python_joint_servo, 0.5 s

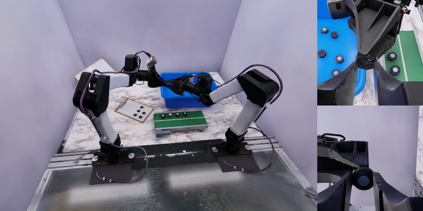R joints 31 87 33 58 -24 95, 303 -5 230, 58 81 5, -3 8 -100, 28. L joints -22 86 58 15 68 13, 300 29 243, 0 -100 -10, -100 0 1, 22. Camera -386 112 710, 73 -6 -68, -8 -100 0
right.servo_j([0.541, 1.523, 0.577, 1.013, -0.412, 1.655])
right.gripper.move(0.028)
left.servo_j([-0.378, 1.503, 1.007, 0.256, 1.193, 0.222])
left.gripper.move(0.022)

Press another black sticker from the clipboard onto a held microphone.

right.servo_j([0.544, 1.523, 0.582, 1.012, -0.426, 1.654])
right.gripper.move(0.015)
left.servo_j([-0.367, 1.498, 1.005, 0.238, 1.211, 0.226])
left.gripper.move(0.056)
